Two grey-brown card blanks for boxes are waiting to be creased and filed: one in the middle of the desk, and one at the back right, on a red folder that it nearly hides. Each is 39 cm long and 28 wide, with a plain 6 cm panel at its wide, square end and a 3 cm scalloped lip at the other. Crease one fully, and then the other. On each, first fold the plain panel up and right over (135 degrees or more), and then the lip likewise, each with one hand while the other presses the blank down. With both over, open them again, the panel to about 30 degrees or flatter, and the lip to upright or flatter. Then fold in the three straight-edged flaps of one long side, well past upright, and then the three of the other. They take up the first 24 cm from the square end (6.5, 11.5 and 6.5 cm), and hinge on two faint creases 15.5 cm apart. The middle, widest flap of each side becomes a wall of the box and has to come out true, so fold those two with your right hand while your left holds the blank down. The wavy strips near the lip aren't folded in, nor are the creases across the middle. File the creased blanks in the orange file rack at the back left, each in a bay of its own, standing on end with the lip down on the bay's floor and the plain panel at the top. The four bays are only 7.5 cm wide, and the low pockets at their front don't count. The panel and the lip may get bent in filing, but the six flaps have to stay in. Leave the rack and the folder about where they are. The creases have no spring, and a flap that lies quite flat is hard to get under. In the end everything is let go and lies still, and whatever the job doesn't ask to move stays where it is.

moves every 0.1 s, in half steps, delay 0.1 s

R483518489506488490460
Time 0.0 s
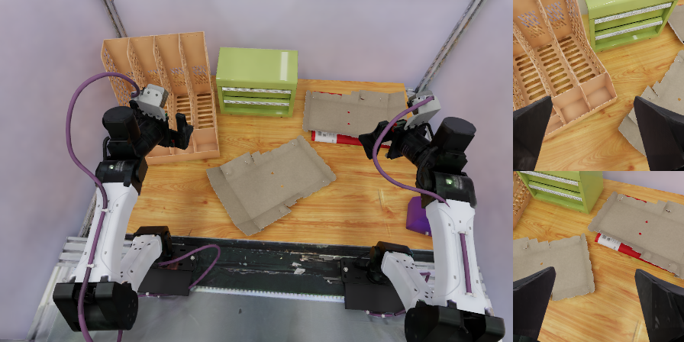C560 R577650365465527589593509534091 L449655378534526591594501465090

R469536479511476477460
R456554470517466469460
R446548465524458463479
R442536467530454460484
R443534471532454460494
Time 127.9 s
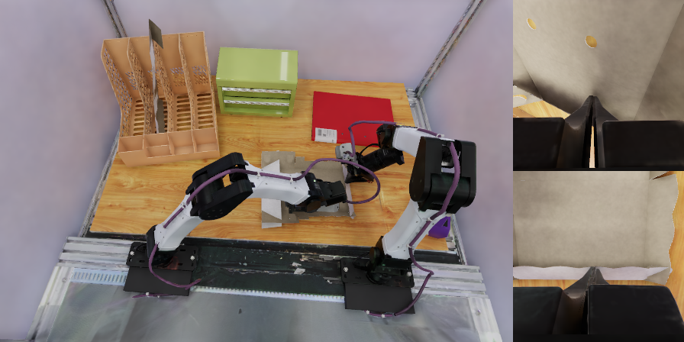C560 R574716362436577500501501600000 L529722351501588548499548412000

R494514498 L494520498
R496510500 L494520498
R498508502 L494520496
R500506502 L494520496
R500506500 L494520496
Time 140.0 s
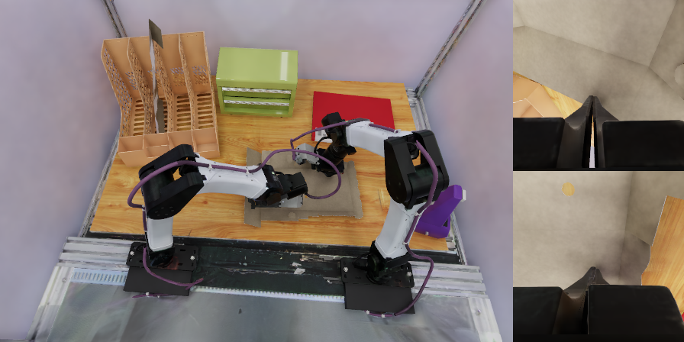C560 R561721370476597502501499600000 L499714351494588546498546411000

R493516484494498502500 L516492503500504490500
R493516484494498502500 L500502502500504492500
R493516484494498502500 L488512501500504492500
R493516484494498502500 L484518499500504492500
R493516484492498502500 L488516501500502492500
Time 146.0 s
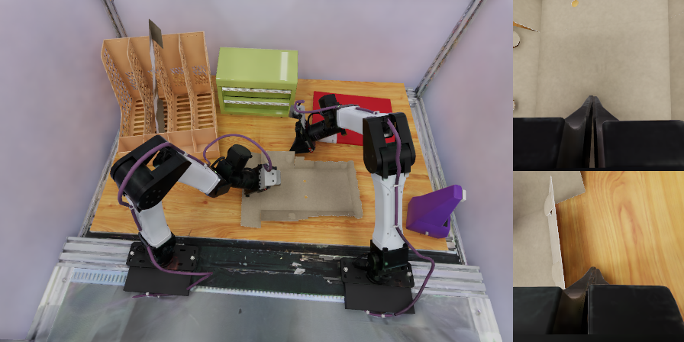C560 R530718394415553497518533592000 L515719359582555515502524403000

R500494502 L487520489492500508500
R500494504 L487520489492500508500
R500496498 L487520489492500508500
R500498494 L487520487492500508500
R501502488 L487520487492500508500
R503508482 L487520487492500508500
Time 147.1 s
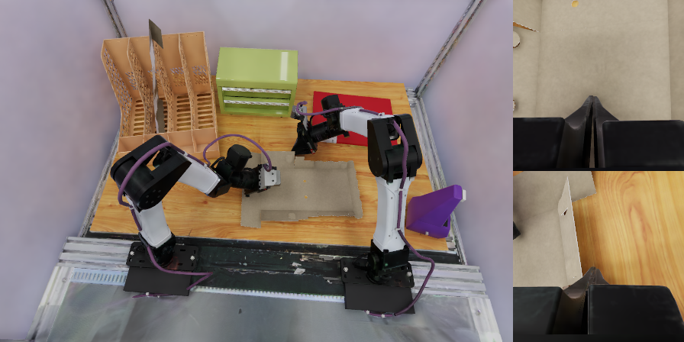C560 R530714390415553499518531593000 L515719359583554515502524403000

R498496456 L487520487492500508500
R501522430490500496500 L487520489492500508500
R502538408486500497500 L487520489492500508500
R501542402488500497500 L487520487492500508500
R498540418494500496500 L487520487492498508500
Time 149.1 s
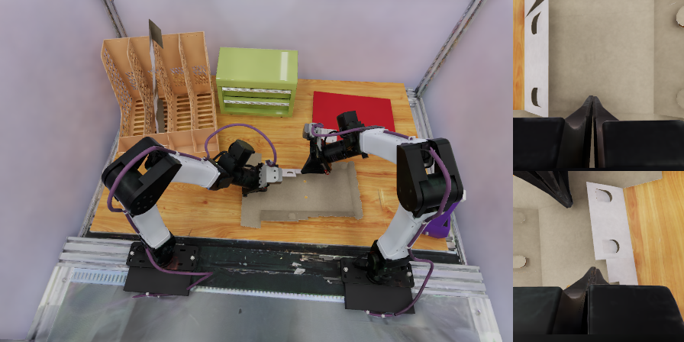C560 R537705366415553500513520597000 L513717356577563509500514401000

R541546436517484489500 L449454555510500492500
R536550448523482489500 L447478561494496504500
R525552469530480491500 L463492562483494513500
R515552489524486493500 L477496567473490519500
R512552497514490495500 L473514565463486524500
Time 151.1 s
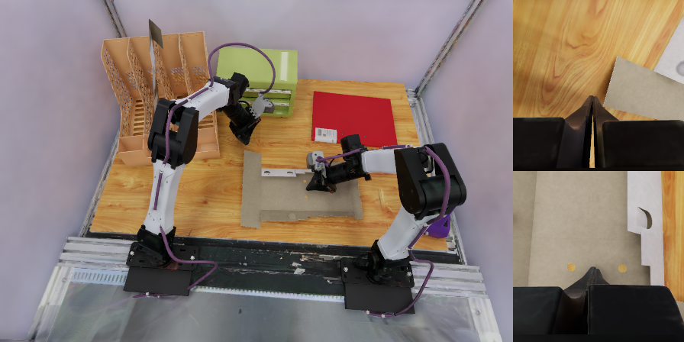C560 R542719357417555500500499600000 L496714400549587497538475411000

R506516490494500494500 L486542499487492511500
R506516492494502492500 L486542499489492511500
R506516492494502492500 L486534501490494508500
R506516492494502492500 L488528501492494506500
R506516490494502492500 L490522500494496504500
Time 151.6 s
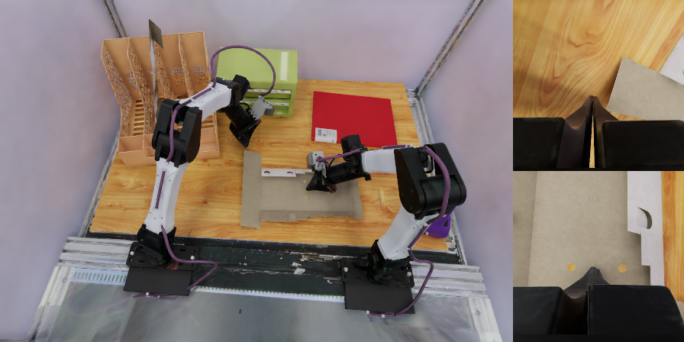C560 R542719357417555500500499600000 L495718400546588494541473413000

R506516490494502492500 L490520500494496504500
R506516490494502492500 L490520500494498504500
R506516490494502492500 L490520500496498504500
R508516490494502492500 L490520500496498504500
R508516490494502492500 L490516498
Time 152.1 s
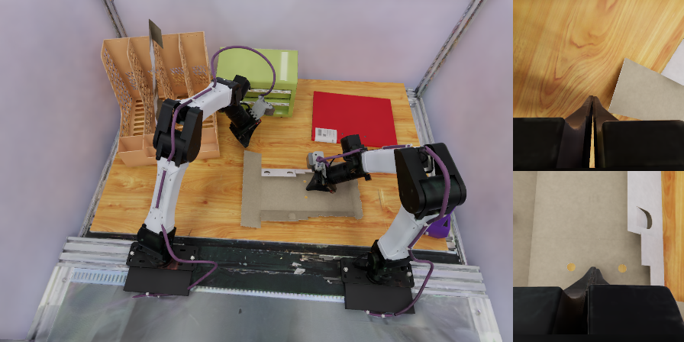C560 R542719357417555500500499600000 L495719400546589494542472414000

R506516490494502492500 L494510498
R506516490494502492500 L496504498
R506516490494502492500 L500502496
R508516490494502492500
R506516490494502492500
R506516490494502492500 L500502496
R508516490494502492500 L500502496
R508516490494502492500 L500502496
R506516490494502492500 L500502496
R506516490494502492500 L500502496
R506516490494502492500 L500502496
R506516490494502492500
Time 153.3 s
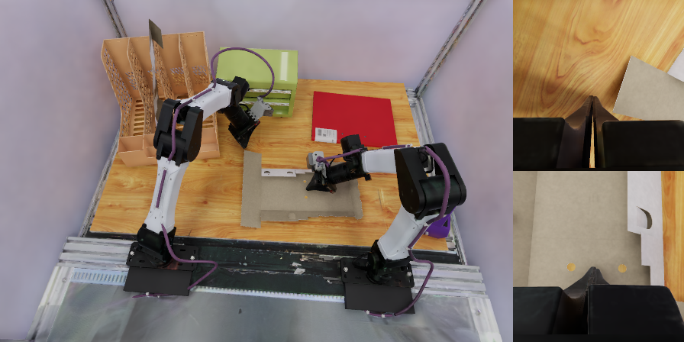C560 R542719357417555500500499600000 L494720400545589493543472414000

R506516490494502492500
R506516490494502492500
R506516490494502492500
R506516490494502492500 L502498496
R506516490494502492500 L502498494
R508516490494502492500 L504498492
R508516490494502492500 L506494496
R506516490494502492500 L506488492
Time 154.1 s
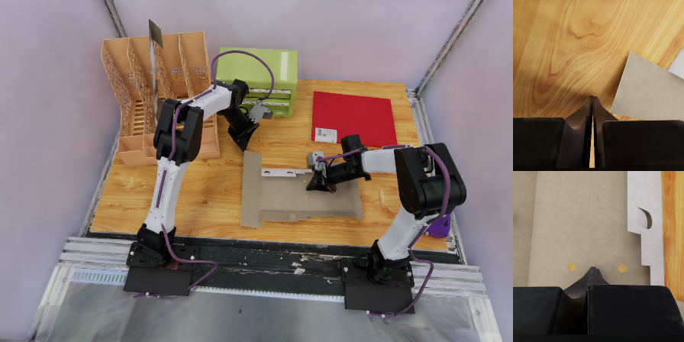C560 R542719357417555500500499600000 L493722398544590491544470415000

R506516490494502492500 L505490482
R506516490494502492500 L509470478
R508516490494502492500 L517450479
R506516490494502492500 L527426473506504498500
R506516490494502492500 L534402462506504498500
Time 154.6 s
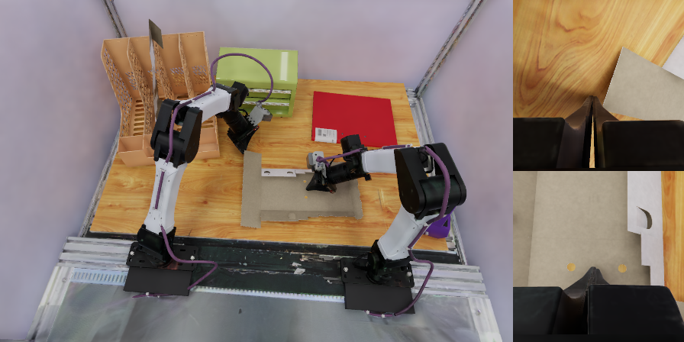C560 R542719357416555500500499600000 L493722395544590491545470416000

R506516490494502492500 L537400438506502496500
R508516490494502492500 L540416414
R508514490494502494500 L530444420
R508514492494502494500 L520464457
R506514492494502494500 L514474493508498496500
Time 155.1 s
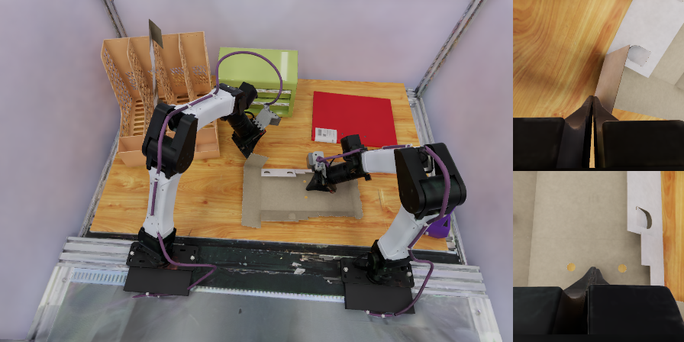C560 R542719357416555500500499600000 L498710382543590489543469415000

R506514492494500494500 L509480512508498496500
R506514492494500494500 L509480514510498496500
R506512492496502494500 L515484487510498496500
R506512492496500494500 L522490461510500496500
R506514492496500494500 L529494446510500496500
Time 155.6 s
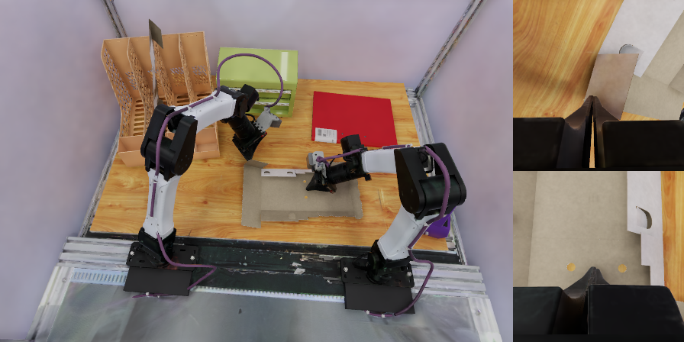C560 R542719357416555500500499600000 L498711379542590489544469416000

R506514492496502494500 L542492448512502493500
R506514492496502494500 L543492472512500491500
R506514492496502494500 L535494486512498493500
R506514492494502494500 L526492503512498493500
R506514490494502494500 L518488509510498494500
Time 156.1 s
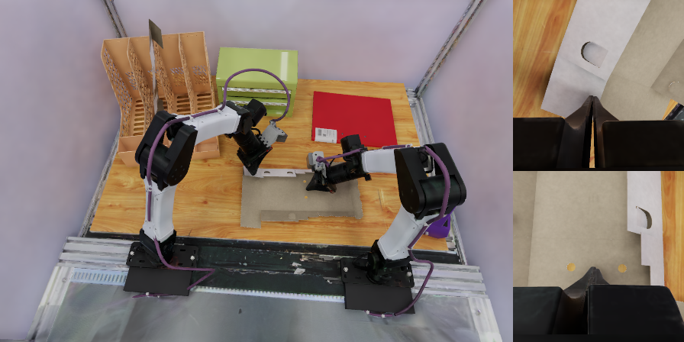C560 R542719357416555500500499600000 L503713368542590489543469415000

R506514490494502494500 L515484511510498494500
R506514490494502494500 L513480511510500494500
R508514490494502494500 L510456509510500494500
R508514490494502494500 L508432508510502494500
R506514490494502494500 L508434508508502496500
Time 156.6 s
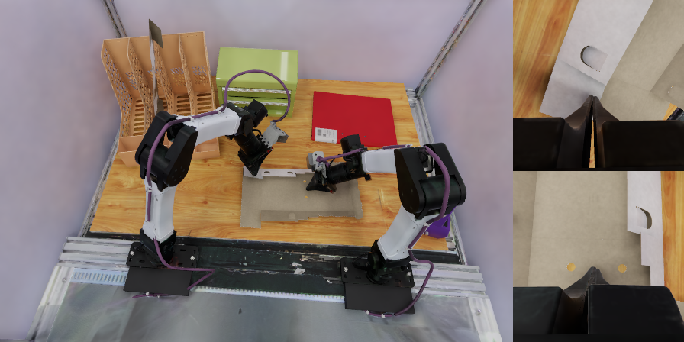C560 R542719357416555500500499600000 L503713368543590490544470416000

R506514490494500494500 L508448506506502496500
R506514490494500494500 L506468506
R506514492494502494500 L504482502
R506514492496502494500 L487484479514508499500
R506514492496502494500 L468486458526514499500
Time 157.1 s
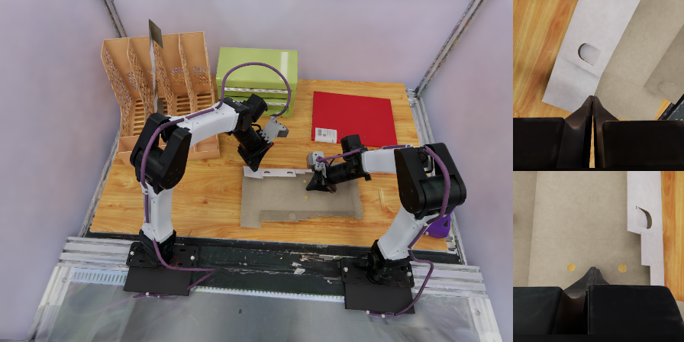C560 R542719357416555500500499600000 L504707369544590492544471415000

R506514492496502494500 L464488452528514499500
R506514490494502494500 L475486447536520496500
R506514490494502494500 L490492454544522496500
R506514490494502494500 L494506456538520498500
R508514490494502494500 L500502450540520498500
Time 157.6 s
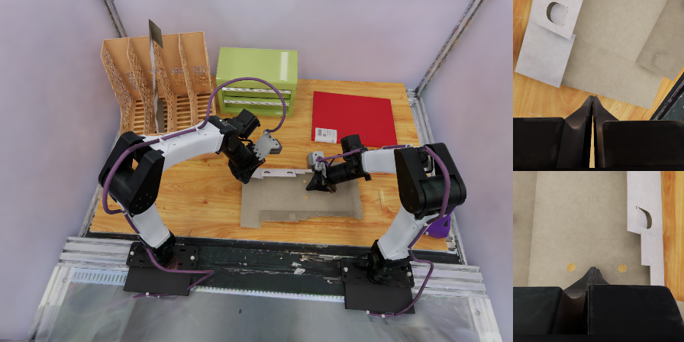C560 R542719357416555500500499600000 L496705354543590501537484408000

R508514490494502494500 L510498455544518496500
R506514490494502494500 L510500459538516496500
R506514490494500494500 L512498453540514496500
R506514490494500494500 L512498453540512496500
R506514492494502494500 L510502457536508498500
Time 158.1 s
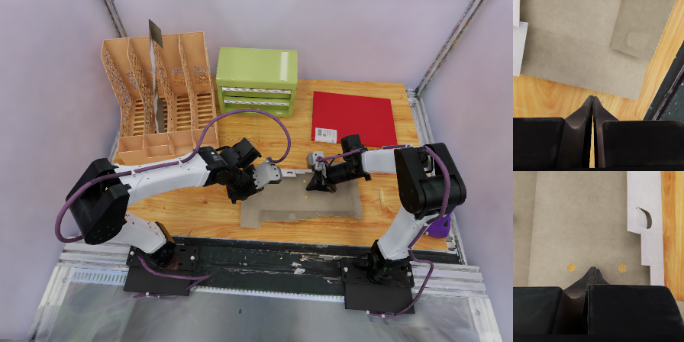C560 R542719357416555500500499600000 L496705341544589513522504403000

R506512492496502494500 L510500449536508496500
R506514492496502494500 L512498453540506496500
R506514492496502494500 L508502458536504496500
R506514492494502494500 L508510454536506496500
R506514490494502494500 L508518462538502494500
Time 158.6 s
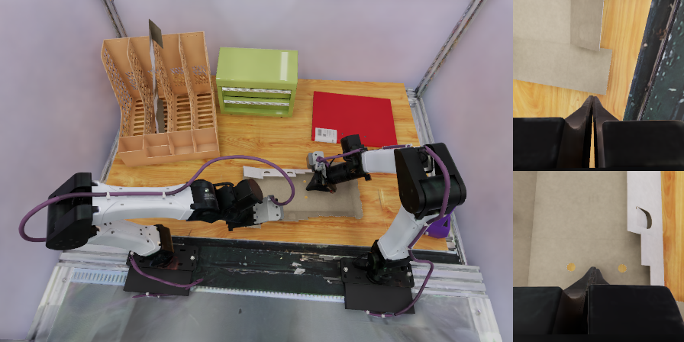C560 R542719357416555500500499600000 L496706325547585523508522403000

R508514490494502494500 L506524468536500494500
R506514490494502494500 L509530482534500492500
R506514490494502494500 L512528505532496490500
R506514490494500494500 L515530515530496491500
R506514490494502494500 L515528513526498491500
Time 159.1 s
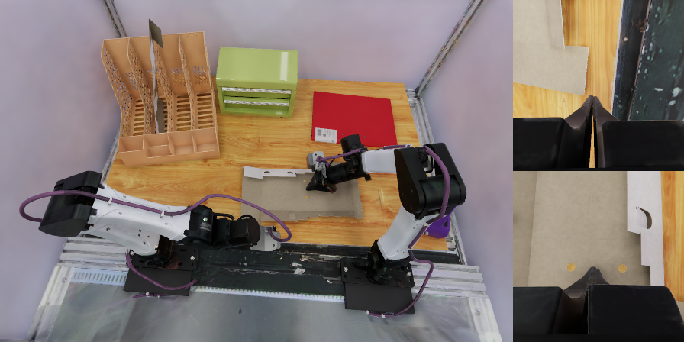C560 R542719357416555500500499600000 L495712317548581534500539408000

R506514492494502494500 L517522511522500491500
R506514492496502494500 L517516511517500489500
R506514492494502494500 L519514511516500491500
R506514492494502494500 L514516509516500493500
R506514490494502494500 L512516509516502495500
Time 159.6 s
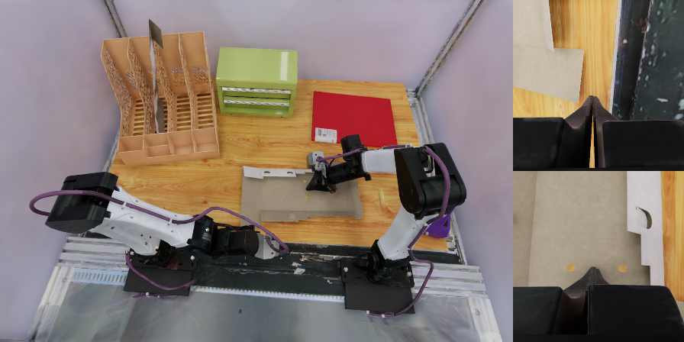C560 R542719357416555500500499600000 L496717318550577540500546411000

R506514492494502494500 L510516509516502495500
R506514492494502494500 L510508509514500495500
R508514492494502494500 L510502509512500495500
R506514492494502494500 L510498509510500496500
R506514492494502494500 L508500510508500498500
